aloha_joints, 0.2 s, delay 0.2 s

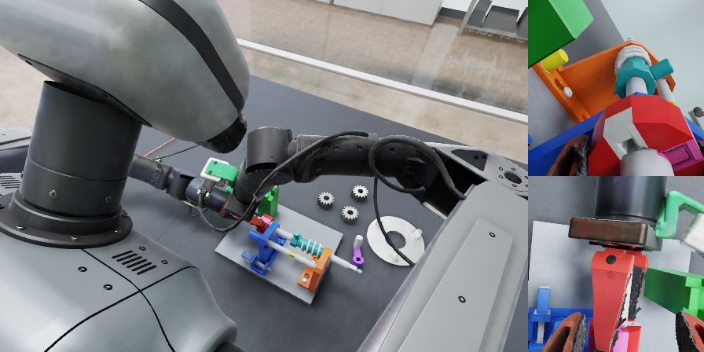R joints 36 163 -42 -28 -82 24, 309 22 194, 22 37 -90, 96 9 27, 38. L joints 2 143 -80 -90 26 77, 332 -2 91, 0 -100 -1, -52 -1 85, 44. Camera 4 -197 696, 57 33 -76, 50 -87 0
[0.043, 2.491, -1.389, -1.567, 0.458, 1.337, 0.52, 0.631, 2.837, -0.738, -0.497, -1.423, 0.411, 0.45]

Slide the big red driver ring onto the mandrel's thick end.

[0.038, 2.477, -1.384, -1.554, 0.463, 1.327, 0.70, 0.564, 2.589, -0.728, -0.479, -1.450, 0.540, 0.47]
